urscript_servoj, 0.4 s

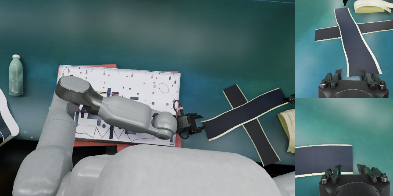R joints 41 21 -130 55 75 -14 -43, 418 -656 40, 18 10 -98, 47 -88 0, 43. L joints 9 -78 79 -98 -65 25 -29, 261 -250 40, 21 -69 -69, -95 -30 1, 42. Camera 115 -2 1073, 22 2 -97, 9 -100 0
servoj([0.7143, 0.3588, -2.2624, 0.9571, 1.3086, -0.2363, -0.7482]) # right
rq_move(131) # right
servoj([0.1543, -1.3527, 1.3870, -1.7176, -1.1412, 0.4338, -0.5015]) # left
rq_move(134) # left

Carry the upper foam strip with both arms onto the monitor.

servoj([0.7143, 0.3579, -2.2624, 0.9576, 1.3086, -0.2363, -0.7488]) # right
rq_move(130) # right
servoj([0.1624, -1.3705, 1.3957, -1.6861, -1.1337, 0.4182, -0.4943]) # left
rq_move(131) # left
